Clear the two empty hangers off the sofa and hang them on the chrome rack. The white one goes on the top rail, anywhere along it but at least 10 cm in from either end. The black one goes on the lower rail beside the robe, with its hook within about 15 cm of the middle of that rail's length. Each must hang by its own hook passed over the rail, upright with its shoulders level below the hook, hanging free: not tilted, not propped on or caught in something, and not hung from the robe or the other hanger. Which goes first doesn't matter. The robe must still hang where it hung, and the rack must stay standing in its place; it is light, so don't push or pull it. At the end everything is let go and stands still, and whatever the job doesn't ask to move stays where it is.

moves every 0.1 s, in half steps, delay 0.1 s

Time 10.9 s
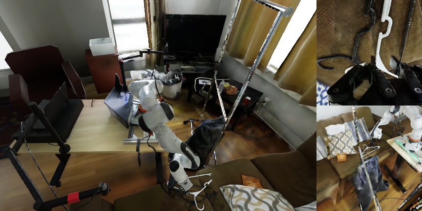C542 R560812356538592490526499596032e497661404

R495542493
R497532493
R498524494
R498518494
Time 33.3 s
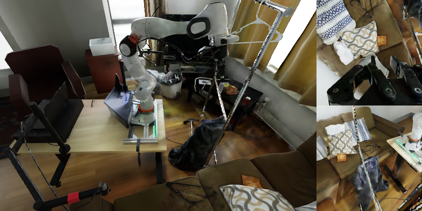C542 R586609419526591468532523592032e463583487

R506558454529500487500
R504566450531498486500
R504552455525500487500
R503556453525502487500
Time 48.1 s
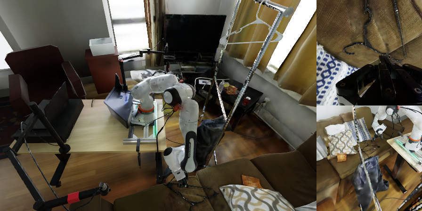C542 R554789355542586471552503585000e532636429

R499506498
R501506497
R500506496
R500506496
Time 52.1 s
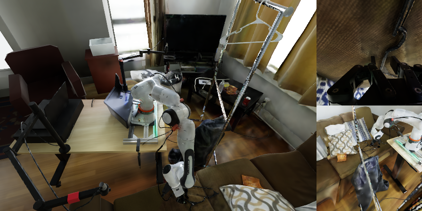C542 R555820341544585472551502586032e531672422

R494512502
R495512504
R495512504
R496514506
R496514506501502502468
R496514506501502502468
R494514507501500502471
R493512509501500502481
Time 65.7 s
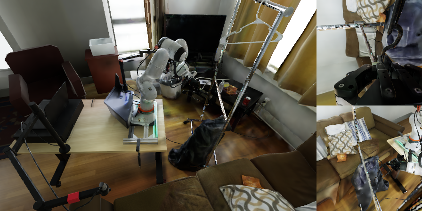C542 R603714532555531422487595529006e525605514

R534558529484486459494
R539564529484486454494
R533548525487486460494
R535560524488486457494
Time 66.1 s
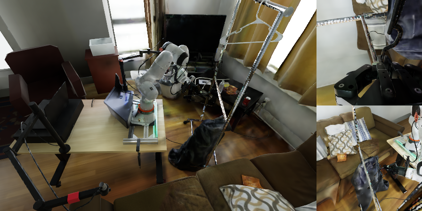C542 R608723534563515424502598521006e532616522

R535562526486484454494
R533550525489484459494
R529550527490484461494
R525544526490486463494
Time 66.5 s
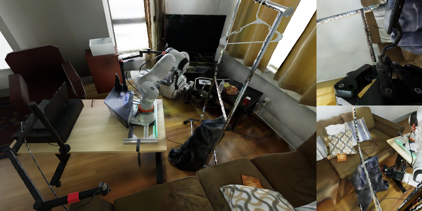C542 R612732534567500426516598515006e536630530

R525536528493486464494
R523532527492486466494
R518524527494486472494
R516516526495488474494
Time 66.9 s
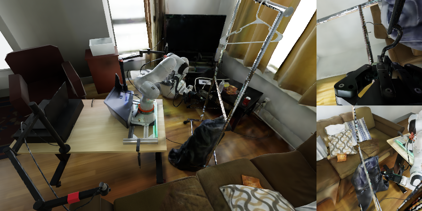C542 R614739534569489428527596512006e538642535

R514510527497488477494
R514508527497488477494
R514508527497488477494
R513508525495486478494
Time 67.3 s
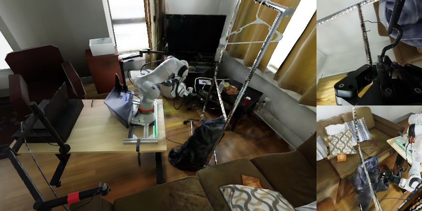C542 R616743535569484430533594510006e538649537

R511508526496486480494
R507502525497488484494
R505496526498488486494
R505490526499490487494
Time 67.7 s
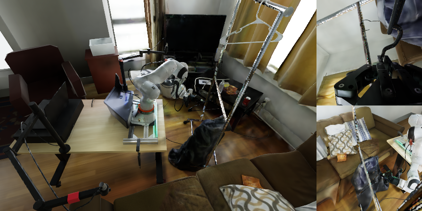C542 R617745535569480431537593509006e538653538

R504488524499490487494
R504488524500490489494
R503488523500488489494
R502492519499490492494
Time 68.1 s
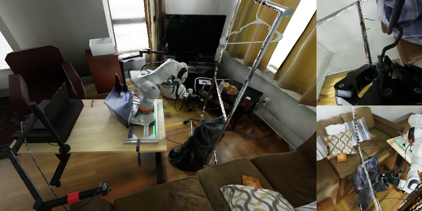C542 R617744536569478431538592510006e537654538

R499496513499494494494
R500498504
hold
hold
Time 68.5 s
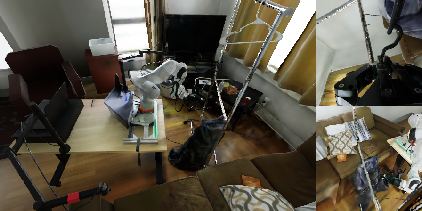C542 R617744538571475434541590511006e536655540

hold
hold
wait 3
R525498507
R551496513503500501494
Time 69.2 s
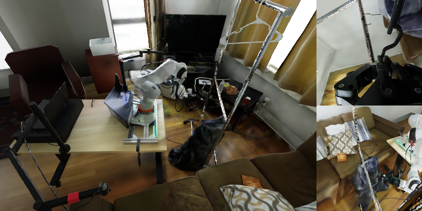C542 R618743538571475434542590511006e536655540

R577496521
R595498524503500503494
R593514523
R581530521
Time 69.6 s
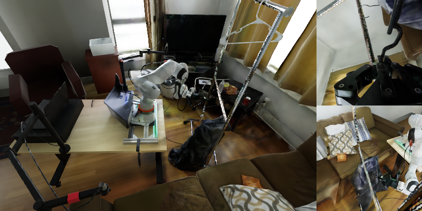C542 R627741541571475434543589513006e537657539

R556534517
R538542516
R527546517
R520538515
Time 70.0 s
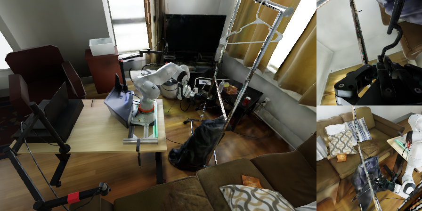C542 R635744542571476434544589514006e539663538

R516536513
R514532511
R512530512
R510524513498500505494
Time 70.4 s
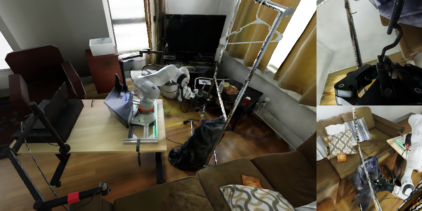C542 R636749542570476433544589514006e539669538

R510522513498500505494
R508522514498498505494
R508524514498498505494
R506526515498498505494
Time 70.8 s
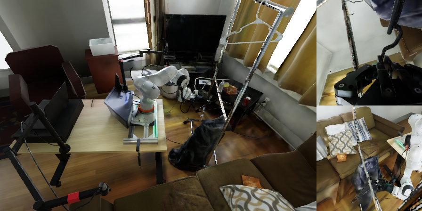C542 R636752542570476433544589514006e538672537

R506520515496498506494
R507514517496498506494
R506510515496498506494
R505508515498498505494
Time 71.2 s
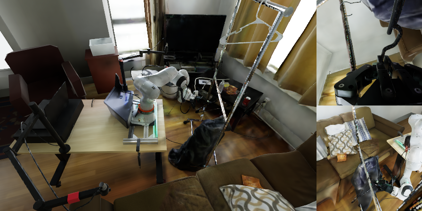C542 R637753542570476433544589514006e538674537

R505508515498498505494
R505508515498498505494
R503506512
R501506508
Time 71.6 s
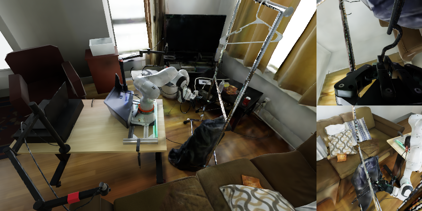C542 R637754543571477433542590513006e538675538

R502504504
R500504500
R499504498
R499504498
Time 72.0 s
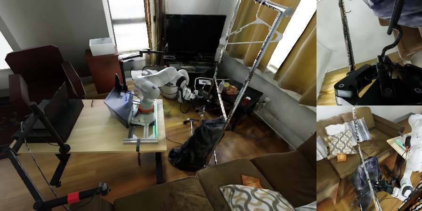C542 R637754544571477434542590513006e537675538

R499504498
R499504498
R499504498
R499504498
R499504498
R499504498
R497504499500500500539
R497504499500500500539
R497502499500500500537
R499492498499502498528
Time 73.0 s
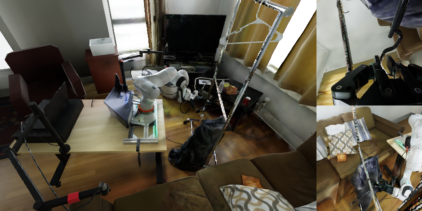C542 R637756544572478434540591513021e537675538

R502486499501502497519
R502484499501502497511
R500486500
R499490498
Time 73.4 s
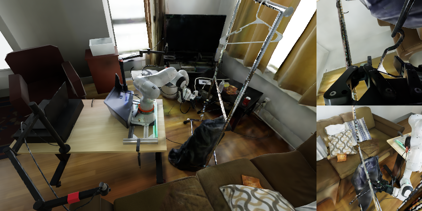C542 R638756544572478434541590514045e537676538

R497490497
R497492497
R497494497
R497496497
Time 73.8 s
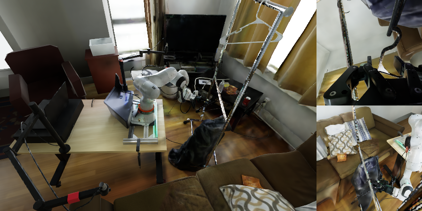C542 R638755544571477434542590513045e537676538

R497498497
hold
R484504522
R470508546
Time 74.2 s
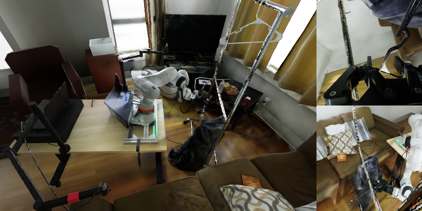C542 R638754544571477433542590513045e537676538

R457502571
R448494586
R461496570
R461472570
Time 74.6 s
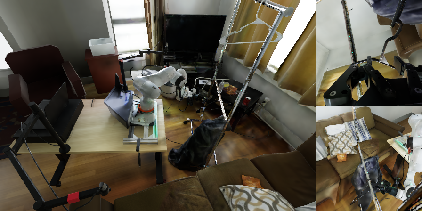C542 R631753553572478434540591514045e534675541

R463450571
R467442565
R470440561
R482458538
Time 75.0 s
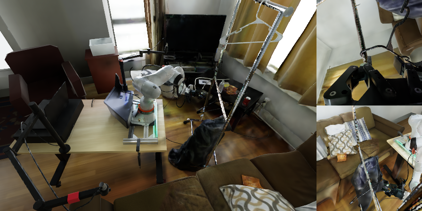C542 R625747564572477434541590513045e530674545

R493478518
R499496503
R502504495
R501506493
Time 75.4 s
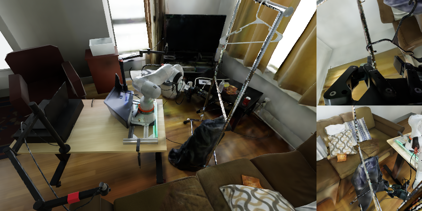C542 R623742568571477433541590513045e529671547

R501506493
R502504495
R503504497
hold
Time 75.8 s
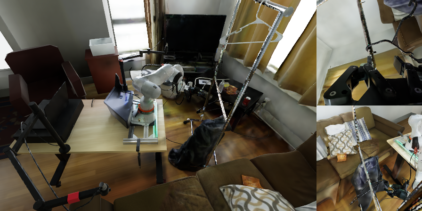C542 R623742567571477433541590513045e529671547

hold
hold
hold
hold
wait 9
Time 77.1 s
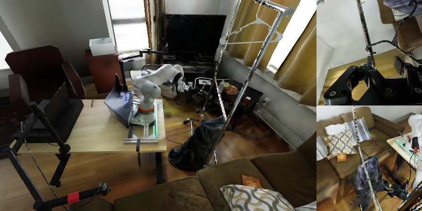C542 R623743567571477433541590513045e529671546

done
